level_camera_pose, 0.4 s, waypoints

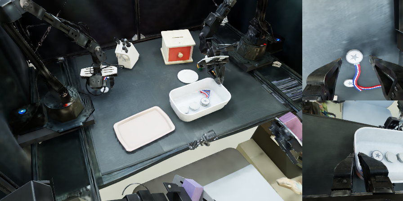R 296 608 671, 27 51 -81, -88 -20 -42, 5. L -220 662 697, -1 100 0, -99 -1 -11, 59. Camera 680, 0 73 68, 100 0 0
R574652418527551419412480458005 L445666424499600500401499489059

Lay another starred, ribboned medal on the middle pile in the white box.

R574652418527551419412480458001 L445667424499600500401499489060
